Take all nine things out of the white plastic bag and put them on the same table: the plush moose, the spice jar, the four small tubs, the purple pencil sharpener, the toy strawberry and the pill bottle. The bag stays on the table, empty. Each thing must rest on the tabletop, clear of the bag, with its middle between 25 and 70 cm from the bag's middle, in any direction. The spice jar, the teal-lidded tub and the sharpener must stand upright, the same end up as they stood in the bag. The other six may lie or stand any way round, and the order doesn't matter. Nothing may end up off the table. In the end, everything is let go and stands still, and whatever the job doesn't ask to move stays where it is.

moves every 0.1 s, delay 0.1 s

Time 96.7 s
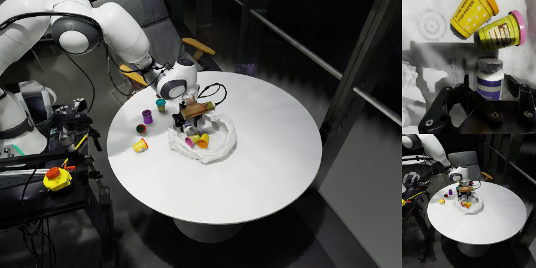C545 R485720483500600500411500454053e411575441

R499499500500500500460
R499499500500500500460
R499499500500500500460
R499499500500500500460
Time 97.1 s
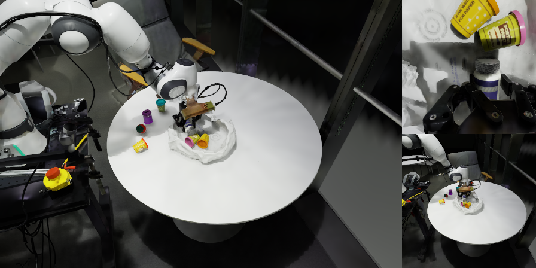C545 R485720483500600500411500454046e411575441

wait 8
R498491499
R498482499
R496461499
R494442499500501501490
R475431509500508502490
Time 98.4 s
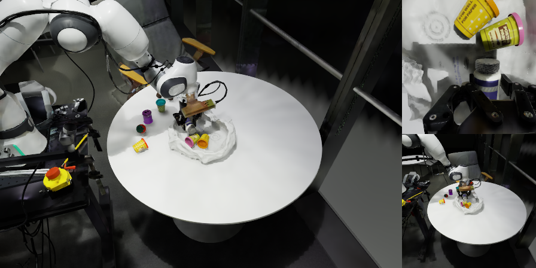C545 R486714484502600500411502454046e409570441

R456427518500515503490
R433445531500523503490
R418463540499528504490
R411481545499532503490
